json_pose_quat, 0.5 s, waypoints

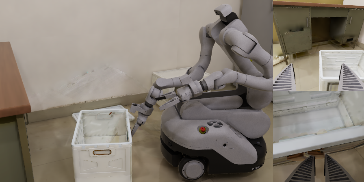R 535 -38 210, 43 -10 -90, -20 -98 1, 25. L 406 255 548, 93 1 -37, 2 -100 1, 119. Base. Camera 631 1651 1133, -7 -94 -34, -100 7 0
{"right": {"position": [0.535, -0.038, 0.210], "rotation": [0.029, 0.969, -0.098, 0.223], "gripper": 0.025}, "left": {"position": [0.406, 0.255, 0.548], "rotation": [0.001, -0.827, -0.008, -0.561], "gripper": 0.119}, "base": [0.000, 0.000, 0.000]}

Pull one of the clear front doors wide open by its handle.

{"right": {"position": [0.521, -0.029, 0.213], "rotation": [0.027, 0.968, -0.114, 0.221], "gripper": 0.012}, "left": {"position": [0.410, 0.241, 0.530], "rotation": [-0.008, -0.838, 0.012, -0.546], "gripper": 0.080}, "base": [0.000, 0.000, 0.001]}
